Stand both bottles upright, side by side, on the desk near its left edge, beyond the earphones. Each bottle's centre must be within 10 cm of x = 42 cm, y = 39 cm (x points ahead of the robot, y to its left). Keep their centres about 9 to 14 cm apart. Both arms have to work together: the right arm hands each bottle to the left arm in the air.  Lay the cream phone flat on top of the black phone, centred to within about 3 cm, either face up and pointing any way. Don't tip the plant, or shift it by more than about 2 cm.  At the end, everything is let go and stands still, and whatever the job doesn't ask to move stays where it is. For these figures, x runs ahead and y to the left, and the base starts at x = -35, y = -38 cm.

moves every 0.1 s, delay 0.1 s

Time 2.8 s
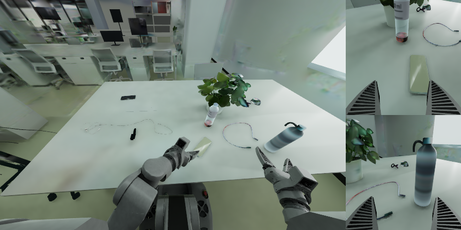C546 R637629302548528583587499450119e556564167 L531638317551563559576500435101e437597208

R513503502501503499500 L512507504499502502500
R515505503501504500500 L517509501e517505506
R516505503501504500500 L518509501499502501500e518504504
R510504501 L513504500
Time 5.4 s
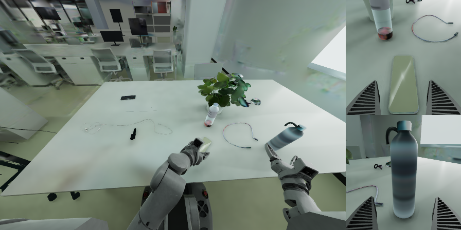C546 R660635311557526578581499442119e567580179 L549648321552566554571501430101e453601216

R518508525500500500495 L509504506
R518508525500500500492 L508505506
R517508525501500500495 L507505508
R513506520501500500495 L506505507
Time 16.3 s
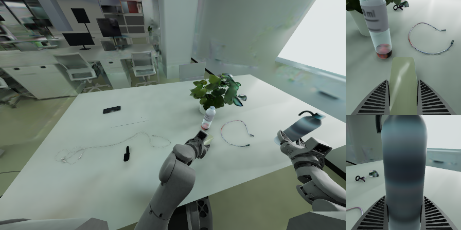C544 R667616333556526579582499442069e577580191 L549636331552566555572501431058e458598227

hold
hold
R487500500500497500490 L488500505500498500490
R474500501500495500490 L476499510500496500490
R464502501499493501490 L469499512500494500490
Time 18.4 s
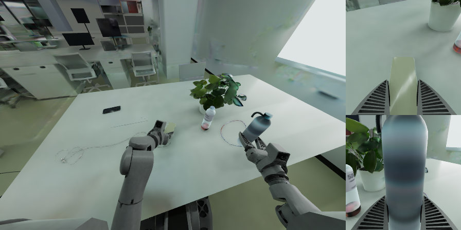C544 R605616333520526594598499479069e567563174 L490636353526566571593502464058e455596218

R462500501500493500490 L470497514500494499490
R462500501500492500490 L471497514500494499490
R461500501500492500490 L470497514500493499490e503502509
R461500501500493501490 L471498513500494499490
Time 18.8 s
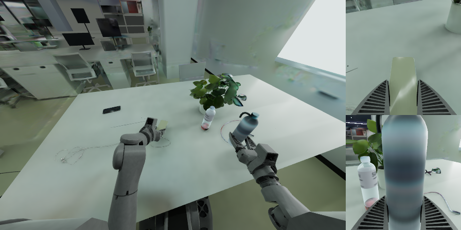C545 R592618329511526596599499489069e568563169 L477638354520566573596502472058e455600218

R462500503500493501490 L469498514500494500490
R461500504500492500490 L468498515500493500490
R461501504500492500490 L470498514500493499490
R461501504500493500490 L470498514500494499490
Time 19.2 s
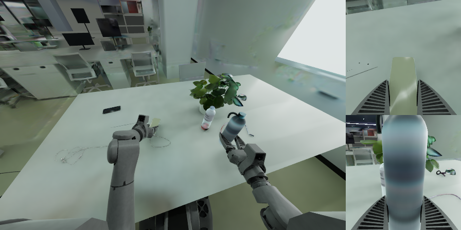C545 R577618329501526597600499499069e569562168 L463638359512566574598502482058e454601222

R461501505500493500490 L470498514500494499490
R463500506500493500490 L471498515500494499490
R463500507500493500490 L472498515500494499490
R462500508500492501490 L470497515501494499490
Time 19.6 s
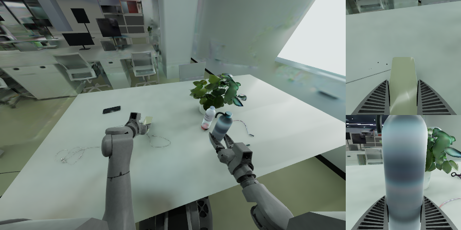C545 R562618331492526596600499508069e570563169 L449638364505566575600502491058e453602227

R463500508499492501490 L471497514501494499490
R462500508500493500490e498511507 L471497515500494499490
R461500509500493500490e496513508 L470497517500494499490
R464501510500493500490 L470497516501494499490
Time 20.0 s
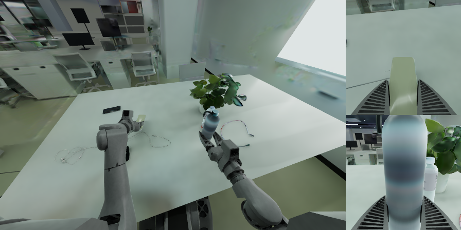C545 R547618333483526595598499518069e570567171 L436638368499566575600502500058e452602233

R464500511500493500490 L471497515501494499490
R462499511500492500490 L469496516501493500490
R463499511500493500490 L469495517501493500490
R463499512500493500490 L470496517500494500490
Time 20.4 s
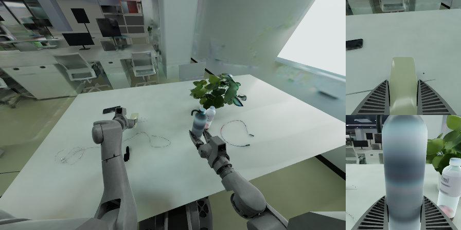C545 R533618336474526593596499528069e570572176 L422638373492566575600501510058e450602239

R464500512500493500490 L469496517500494500490
R464500512500493500490 L468497516501493500490
R464500513500493500490 L468497515501493499490
R464500513500492500490 L469496517501494499490
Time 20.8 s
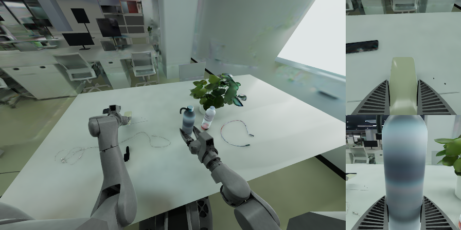C545 R519618340465526590593500536069e570579182 L408638378485566574598501519058e448602247

R464500513500492500490 L468494517501494500490
R464500513500493499490 L468494518501494500490
R463499513501493499490 L467494518501494500490
R465499513501493500490 L468494517501494500490
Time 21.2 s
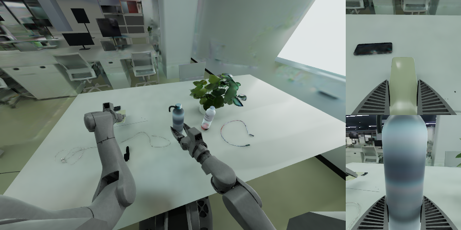C545 R505618345456526586589499546069e569586190 L395638383478566572596501528058e446600255

R465499513500493500490 L468494517501494500490
R464499513500493500490 L468494518501494500490
R467499513500494500490 L470494517501494501490
R479499509500496500490 L481494513501496501490
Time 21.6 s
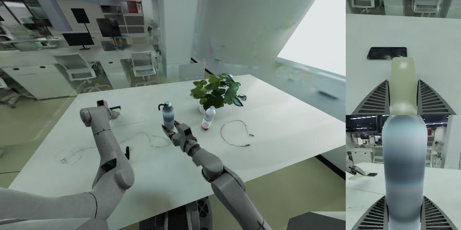C545 R491618349448526582584499554069e566592199 L381638388472566569593501537058e443597263

R482499507500496500490 L485494511501497500490
R480500505500496500490 L484496509501497500490
R481500505500496500490 L484495509501497500490
R484500504 L487495508
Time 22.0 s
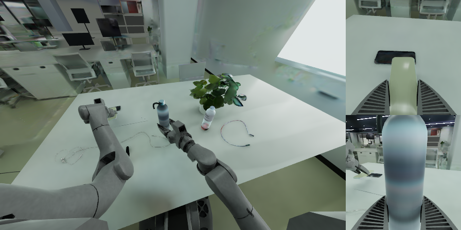C545 R484618352444526579582499558069e565595205 L375637390468566568591501541058e442595268

R487500503500498500490 L489495507501498500490
R489500503 L491496506e502496510
R491501502499498500490 L494496506501498500490
R491501502 L496496506
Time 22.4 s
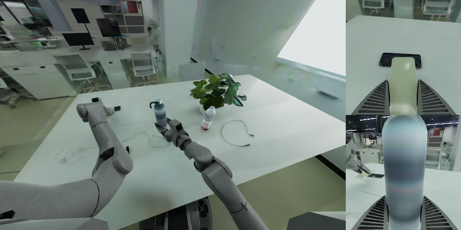C545 R480618353443526578580499559069e563596208 L370637392467566568590501544058e441594271

R491501502 L495497505
R490500501500498500490 L493497504
R492500501 L493497504500498501490
R494501500 L495496503
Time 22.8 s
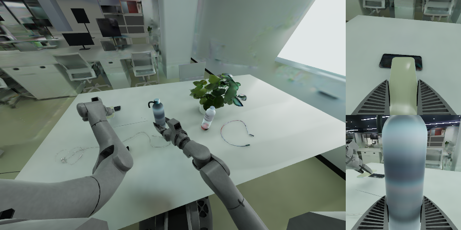C545 R478618354442526577580499560069e562597209 L369637393466566567590501545058e441593272

R495502499 L499497503
R496501499 L499497501
R496500499 L498498501
R496500499 L498498501
R496500499 L498497501
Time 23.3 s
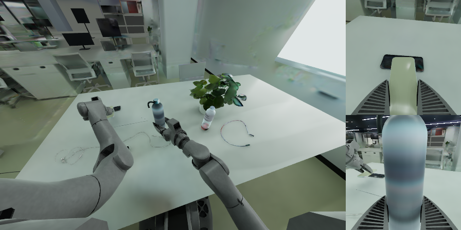C545 R477618354442526577579499561069e562597210 L368636394465566567589501545058e441593273

R498501499 L499498501
hold
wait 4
L496502507
L493505514
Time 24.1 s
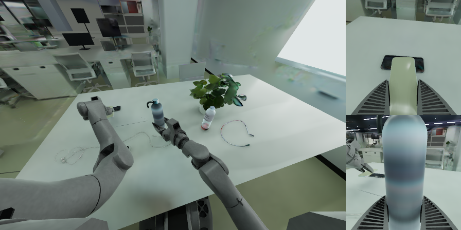C545 R477618354441526577579499561069e562597210 L368636394465566567589501546058e441592274

L490507522
L488507528
L486507531
L486507531
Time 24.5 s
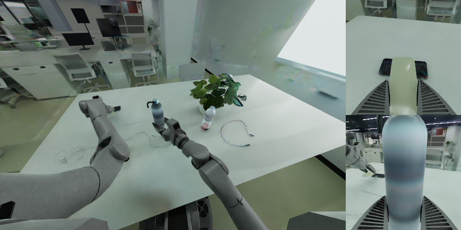C545 R476618354441526577579499561069e562597210 L363640402465566566589501546058e437588280

L486507531501501500490
L486507530
L486511528
L488515526
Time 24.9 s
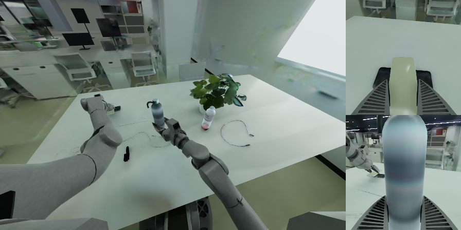C545 R476618354441526577579499561069e562597210 L357645413465566567589501545058e430581287

L494512516
L497506506
L499505502
L500506501
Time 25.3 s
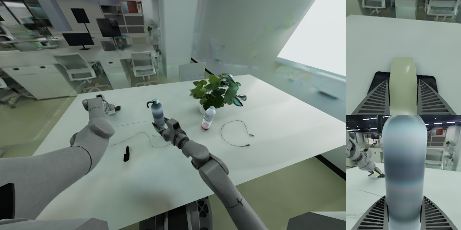C545 R476618354441526577579499561069e562597210 L354649418465565567589501545058e424575290

L501503501500500499527
L500501500500500499527
L500500500500500500525
L502502500500501500505
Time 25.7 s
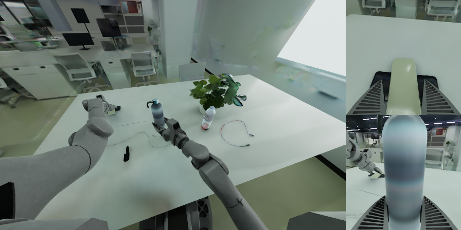C545 R476618354441526577579499561069e562597210 L354650419465565567589501545080e423575291

L502502500
L502502499
L502502499
L502494499500500499514
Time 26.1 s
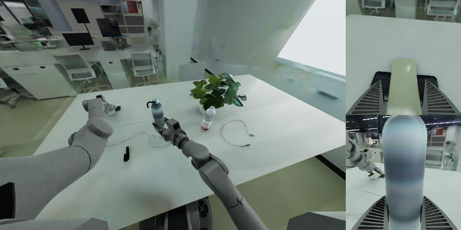C545 R476618354441526577579499561069e562597210 L354650419465565568589501545082e423575290

L503487498500500499514
L504474493499500500519
L506467487499500500514
L508463483500500500520
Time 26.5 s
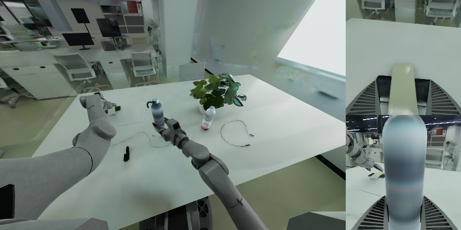C545 R476618354441526577579499561069e562597210 L355641418466565568590501545103e426577290

L509465480499500500514
L506481486499499500508
L501496494
L500503497e496502497
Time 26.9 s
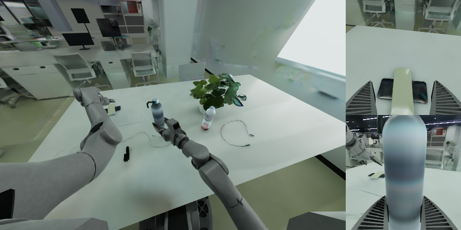C545 R476618354441526577579499561069e562597210 L358629413466565568590501544118e430580288

L498503496e495501497
L496503495
L498502497
hold
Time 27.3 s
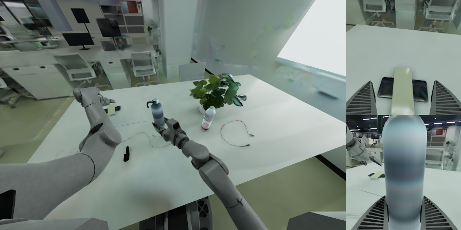C545 R476618354441526577579499561069e562597210 L358630412465565567589501545118e429580288

hold
hold
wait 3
R497500501500499500490 L505497494501503500500
R495500502 L511495488502505501500
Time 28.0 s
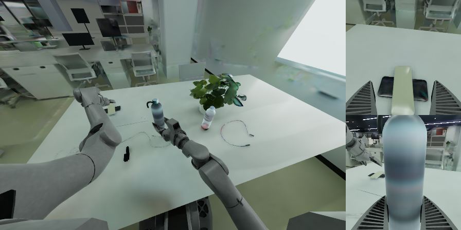C545 R476618354441526576579499561069e562597210 L358630412466565568590501544118e429581286

R492499503500498500490 L516494478503507501500
R490499504 L522494473504509501500
R489498505500498501490 L522495470504510502500
R490499506500498500490 L523495470503510502500
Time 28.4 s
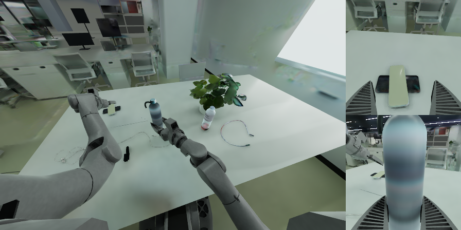C545 R473618354439526575577499563069e561598213 L365625404472560575594500534119e430589276

R490498505500498500490 L523495471503510501500
R489498504500498501490 L523494471504510501500
R489498505500498501490 L522493471504510501500
R488498505500498500490 L522492472504510501500
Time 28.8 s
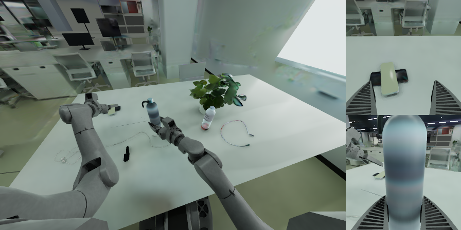C545 R469619356437526573576499565069e560599216 L376622394483556581598500520119e430596260

R488498505500498500490 L522491472504510502500e505510465
R489498505500498501490 L522491472505511502500e506508465
R490498505500498501490 L523492473505510501500
R489497504500497501490 L524492473504510500500
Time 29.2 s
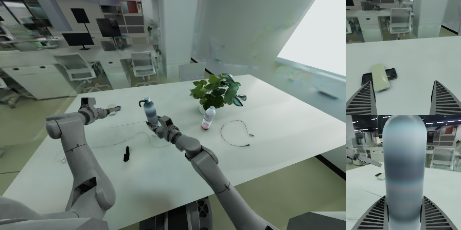C545 R465619357435527571574499568069e558600220 L385617383494550587600501506119e431599246

R488497504 L524492473504511500500
R488498504500498500490 L523491472504511500500
R489498504 L523491472504510500500
R490498505500498500490 L523491473505510500500e494496460
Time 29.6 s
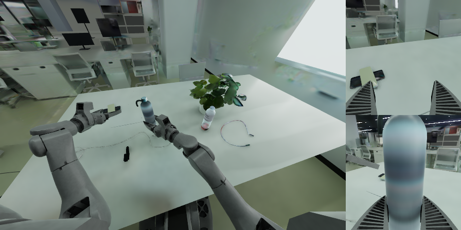C545 R460619358433527569571499570069e557601223 L395613373507544589600500492119e432600233

R489499505500498500490 L524492473505510500500e491493458
R489498505500498501490 L519494470503509501500
R489498505500498501490 L521492471504510500500
R489497505501498501490 L523491472504511500500
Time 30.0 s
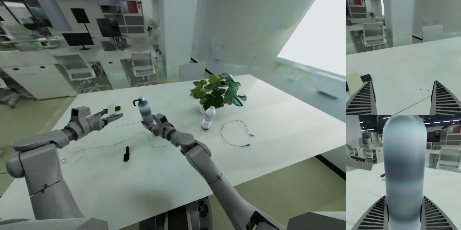C545 R456619359431527567570499572069e555601227 L404609362521538590597500478119e431598218

R487495504501497501490 L524492473504510499500e490486464
R487495504 L525491474504510499500e486483462
R488495505500498501490 L522495473503510500500
R488496505500498501490 L525492476504511500500
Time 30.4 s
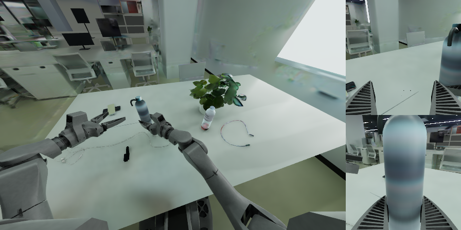C545 R452619361429527565567499574069e554601230 L415604352535531588593500464119e429593206

R488497505500498501490 L530491483504511499500e488487481
R488498504500497501490 L532492488504511498500e482485483
R488496504 L531498497502510500500
R488495504500498501490 L531498506501508500500
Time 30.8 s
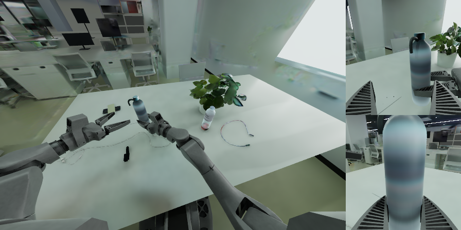C545 R448620362427527563565499576069e552601234 L428600347549526583586500449119e425589200

R489495504 L530497516501507500500e479495511
R491496504500498501490 L526498522501505500500e475495515
R494497502 L513501514500503501500
R497496502 L509499514501501501496
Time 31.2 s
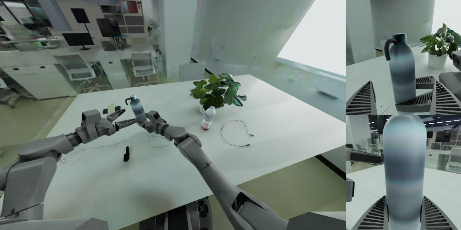C545 R444619363426527561563499577069e551601237 L440600352556525579581500442119e418588204

R497496501 L511499518
R496497501 L510499518e492501513
R496497501 L505499513e492499509
R498496501 L505500510500500500488
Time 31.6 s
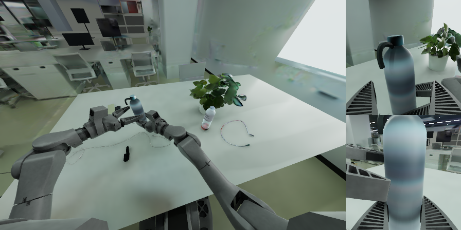C545 R443619363425527561563499578069e550601238 L444600358556524579581501442115e416589208

R499496501 L505500510500500500488
R499497501 L504499509
R499497501 L502500508
R499497501 L502500507
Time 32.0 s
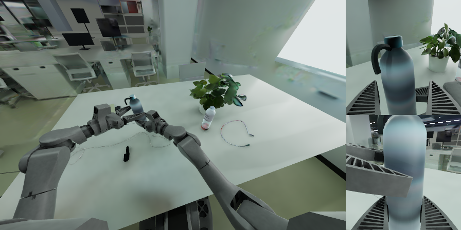C545 R443619363425527561563499578069e550601238 L447600361557524579581501441102e415589211

R499498500 L501500507
L501501506
L501501506
L500501506
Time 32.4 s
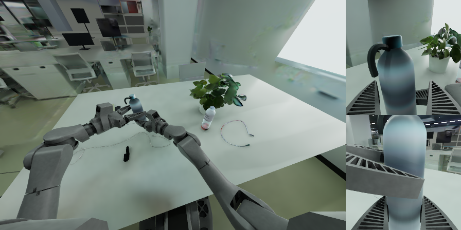C545 R443618364425526561563500578069e550601238 L448600363557524579581501441102e415590213

L499500504500499501460
L498501502500499501460
L500500500500500500460
L501501500499501500460
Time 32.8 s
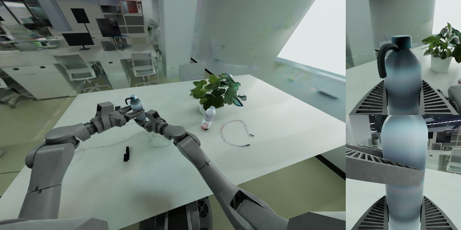C545 R443619364425526561563499578069e550601238 L448599365556524579582502442067e415590214

L501501500499501500460
L501501499500501500460
L501501499500500500460
hold
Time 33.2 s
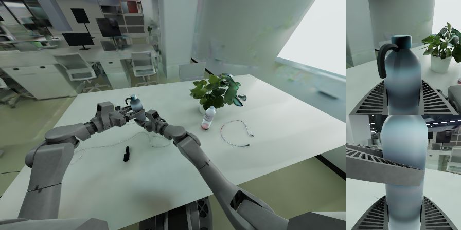C545 R443619364425526561563499578069e550601238 L448599365556525579581501442066e414590214

hold
hold
hold
R500499500500500500540
R500499500500500500540
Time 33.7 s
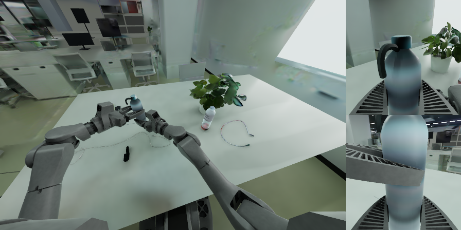C545 R443618364425526561563499578071e550601238 L448599365556525579582502442066e415590214

R500500500500499500540
R501504500500499499520
R502504501500500499511
R502502501500501500505
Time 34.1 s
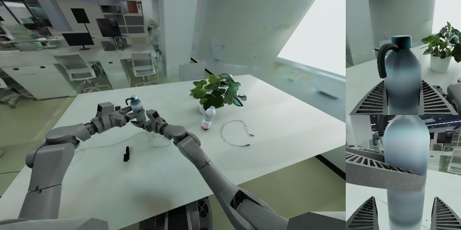C545 R443618363424526560562500578116e550601238 L448600365556525579581501442066e415590214

R501502501
R501502501
hold
R508501494 L488499506
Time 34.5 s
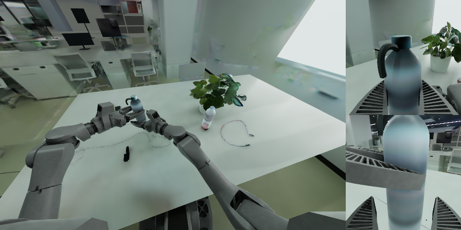C545 R443618363425526561563500578119e551601238 L448600365556525579581501442066e414590214

R516501487 L475500511
R521502484 L466499513501498500490
R522503482 L465498511501497499490
R522503482 L466498510500496499490
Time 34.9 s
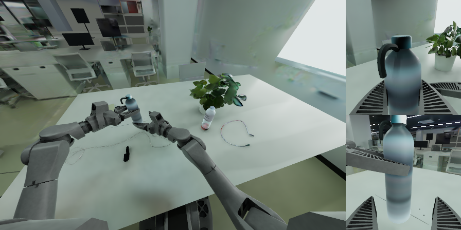C545 R449617359425525561563499578119e555602233 L438601368555525580582501443066e412589217

R522504483499501499500 L465499507500494500490
R523504484 L464499503501493500490
R524505485499502500500 L464501502501492500490
R525505487499504500500 L464503501500491500490e500497491
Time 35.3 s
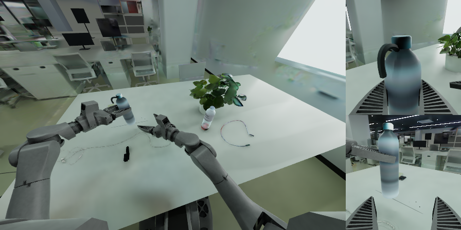C545 R458618354426526562564498577119e561601225 L423600369548525584587501451066e411589217

R525504488500505500500 L463503499500490499490e500497490
R526504490500505500500 L463503498500490499490
R527505493500505500500 L463503498500490500490
R528505495500506500500 L463503498500490500490
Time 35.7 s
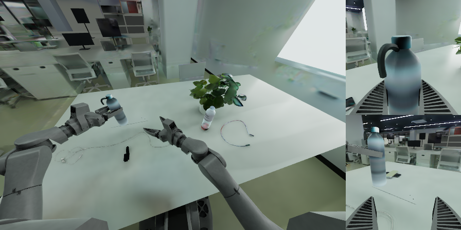C545 R468619350430526567569498572119e565599216 L408601369536525590593501463066e412588214

R527505495499507500500 L463504498500490500490
R526505496499507501500 L462505498499490500490
R527504497500507501500 L461506498499490500490
R527505496500507500500 L461505499500490500490
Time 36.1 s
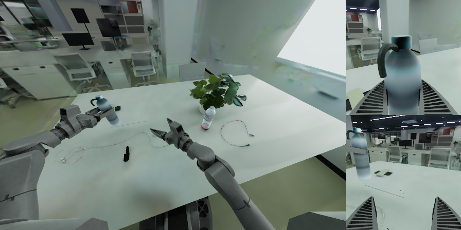C545 R479621349437526573576499565119e567596208 L394602367523525594597501475066e413589212

R527505496499507500500 L461504499500489499490
R528505497499508500500 L461502499500489500490
R527504497500508500500 L462503499500490500490
R527504497500507500500 L462503499500490500490
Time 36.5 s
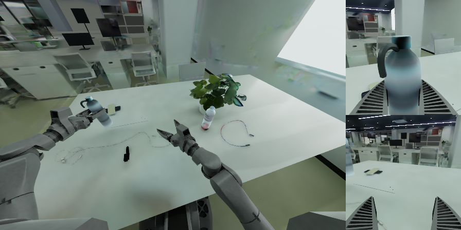C545 R490623349445526579582499557119e568593201 L379603366510525596599501489066e415590212

R528504497500507500500 L461503499500490500490
R527504497500507500500 L461503499500490500490
R527504497500507501500 L461503499500489500490
R528504497500508501500 L461503499500489499490
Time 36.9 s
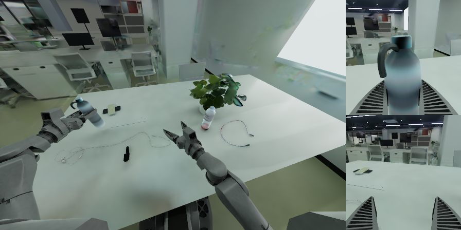C545 R501624348453526584587498549119e568590195 L364604365497525597600501503066e416591214

R527505497499508500500 L462503498500490499490
R527506497499507500500 L461503498500490500490
R528504497500507500500 L461502499500490500490
R527504497500507501500 L461502499500490500490
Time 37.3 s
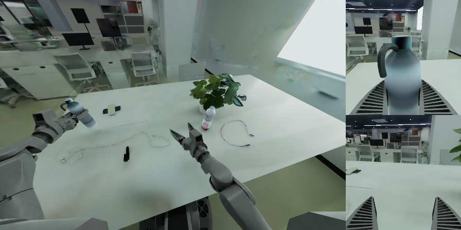C545 R512625348462526589592498540119e568586190 L349606364483525595599501517066e416592217

R527505497499508501500 L461501499500490500490
R528505497499508501500 L461501498500489500490
R528505497500507500500 L461501498500489500490
R528505497500507500500 L461501499500490500490e494499511
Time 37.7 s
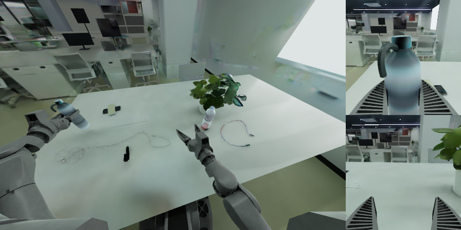C545 R523627347471526592595499530119e566584186 L334607363470525592595501531066e416592221

R528506497500508501500e490493492 L461502499500490500490e493498512
R528505497500508501500e490494493 L462500499500490500490
R528505497499508500500 L462499499501490501490
R528505497499508500500 L460499498501490501490
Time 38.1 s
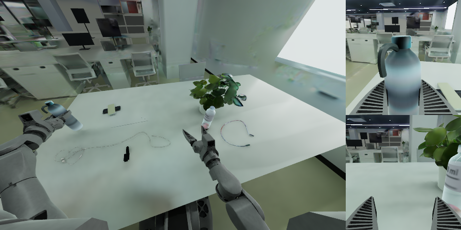C545 R534629346481526595598499520119e564581184 L319608362458526587590501544066e414592226

R528504497500507500500 L461498499501490501490
R528505497500507500500 L461497499501490501490
R529505497500508501500 L460497499500490501490
R528505497500508501500 L460498498500490501490
